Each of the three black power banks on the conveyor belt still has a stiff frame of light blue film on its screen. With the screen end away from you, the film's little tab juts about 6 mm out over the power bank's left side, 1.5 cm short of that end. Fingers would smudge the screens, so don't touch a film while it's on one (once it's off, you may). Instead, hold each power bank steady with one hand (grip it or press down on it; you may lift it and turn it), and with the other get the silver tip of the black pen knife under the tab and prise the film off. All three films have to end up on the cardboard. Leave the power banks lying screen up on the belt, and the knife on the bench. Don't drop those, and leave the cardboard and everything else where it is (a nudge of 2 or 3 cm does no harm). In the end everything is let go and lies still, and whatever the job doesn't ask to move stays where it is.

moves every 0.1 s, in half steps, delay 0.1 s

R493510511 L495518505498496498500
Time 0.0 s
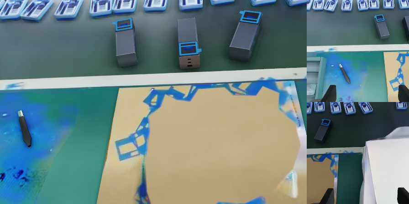C550 R592562340504587549599501490087 L418563356501587549600503492088

R487518524498502500500 L489536508494494497500
R473540552496504501500 L478572517489488495493
R463554569494506503500 L471596522485484494493
R451572589492508503500 L463622529481478492487
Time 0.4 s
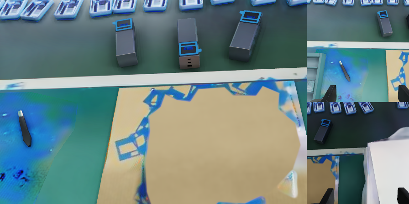C550 R588568347505588548599501488087 L415574358501590545600500498081

R448578598490508503500 L461630529479476493493
R445584604490508501500 L460636531479476493487
R445584604492508501500 L460636531479476493493
R445582604492510503500 L460636531479474495487
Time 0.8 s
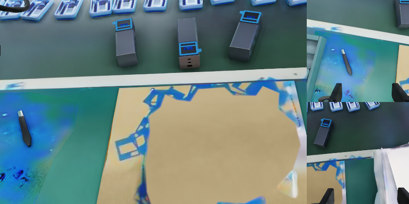C550 R579582365506590543598502483087 L408598364499595532599496513067

R443582604492510503500 L460636531479474495494
R443580604490508503500 L460636531479474497488
R443580604492508501500 L460636531479474497494
R445580606492508501500 L463638529480474499488
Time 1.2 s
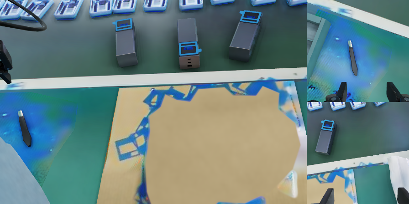C550 R569597384507593537597502477087 L400622370497598519595497530055

R443580604492510501500 L465640527482476498494
R443582604490508501500 L472634520486482500492
R443582604492510503500 L478628517488486500500
R443582604492508503500 L489598508494492499500
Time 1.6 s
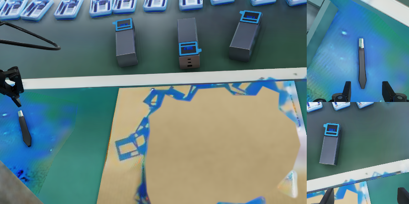C550 R559612403508594532596502471087 L395647374496599509591500542046

R443582604492510501500 L495576505
R443580604492508501500 L498536500
R443584604492510501500 L498516500
R446588600492508501500
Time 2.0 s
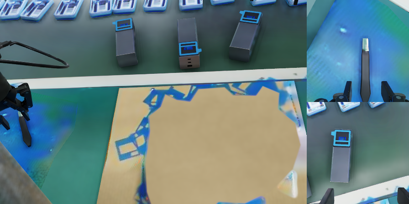C550 R549626422509596527594501465087 L394656374496600508590500543046

R446594596492508501500
R458600576492506501500
R464606561494506501500
R480588533
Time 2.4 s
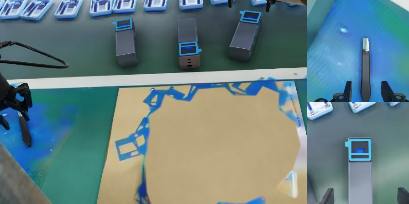C550 R541643437509597522592500461087 L394656374497600508590500543046

R488570518
R496534503
R498520500
R498504500
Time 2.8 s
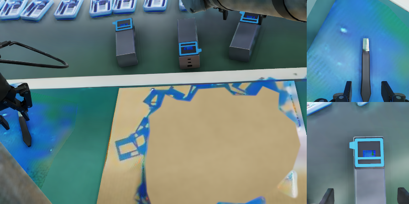C550 R540652439509597522592500460087 L394656374497600508590500543046

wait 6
R508518497500500500494 L496518513500500500492
R515536494500500500494 L491536523500500500492
R517550494500500500492 L491550523500502500491
R514550496 L496548513
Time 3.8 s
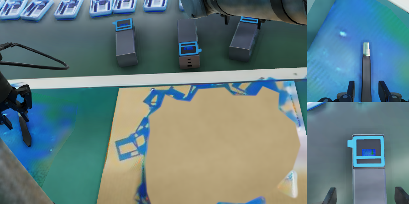C550 R541657438510597522592500461081 L393661377497600508590500543038

R506544499 L501536504
R504540499 L502528502
R502524500 L502514500
R504512499 L502508500
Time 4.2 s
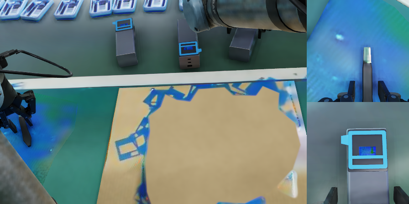C550 R542664438510597522592500461079 L392666378497600508590500543037

hold
hold
hold
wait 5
R500500500500498500460 L500500500500500500464
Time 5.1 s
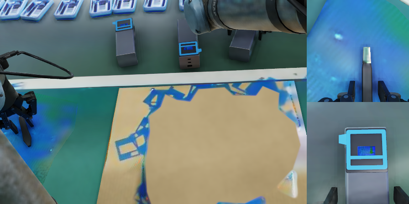C550 R542664438510597522592500461079 L393666378497600508590500543037

R500498500500498500460 L500498500500500500464
R500498500500500500460 L500498500500500500467
R500498500500502500460 L500498500500500500483
R498498500500500500460 L500498500500500502483
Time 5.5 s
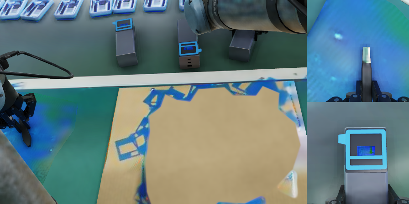C550 R542664438509597522592500461056 L393666377497600508590500543018

R498498500500500500460 L500498500500500502483
R498476500500498500460 L500500500
R498456500
R490420483503494506490 L500478500
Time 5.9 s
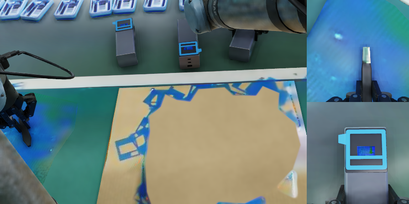C550 R542662438510597521592499461056 L393666378496600508590500543018

R481400466506490511490 L502456500
R464422424509480521490 L529428494500518500490
R450454398512474529490 L555422491500536500490
R439484375511468535490 L599438483500564500490
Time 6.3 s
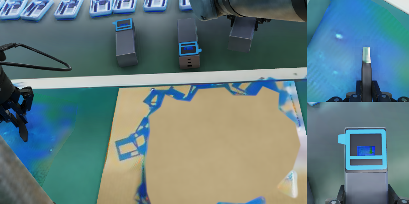C550 R537649426497597526595511471056 L397656376497600508594500534018

R439486375509468537490 L620464480500576500490
R440492377507466537490 L640482476500588500490
R441492375507468539490 L640484476500588500490
R441492375505468538490 L640484476500588500490
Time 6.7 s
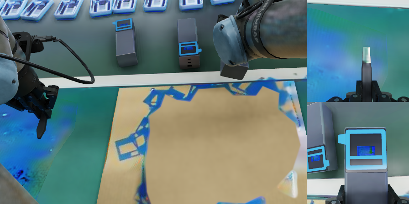C550 R526648404469591526593534491056 L420650373501600509599500484017

R443490374503468538490 L640484476500586500490
R443490374501466538490 L640482474500588500490
R441490373499466538490 L640484474500588500490
R445494374497468537490 L638482476500586500490
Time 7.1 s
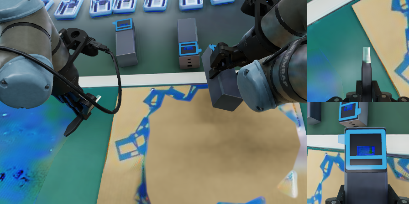C550 R516648380443581517582556509056 L445647368506600507575500434017

R446494378494470535490 L634484476500584500490
R454506397495476527490 L619486482500570500490
R461518414497482521490 L603490488500556500490
R474530441497490510490 L583494499500534502490
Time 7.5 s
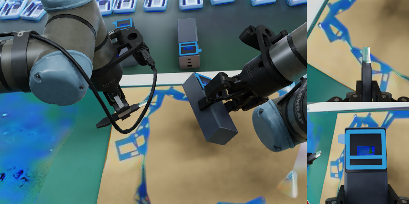C550 R508649361428570505569570519056 L467645365508600504539500408017

R478532454499494506490 L571498505500522502490
R489522477 L558500511500510500490
R495510491 L552500511
L531500508
